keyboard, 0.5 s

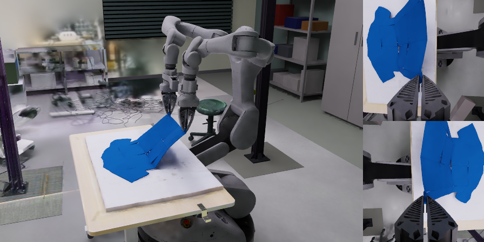R -69 636 1886, -5 100 -2, -94 -5 -33, 8. L 17 631 1626, -8 100 -3, 94 9 34, 8. Camera 828, 0 34 94, 100 0 0

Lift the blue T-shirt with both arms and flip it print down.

R> d57 f87 w21 x8 L> d57 f88 w20 l1 x8
